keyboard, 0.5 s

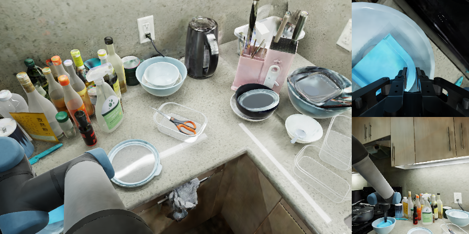R -414 688 288, -24 97 9, -91 -26 33, 15. Camera 766, 0 76 66, 100 0 0

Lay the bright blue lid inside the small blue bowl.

> f1 z15
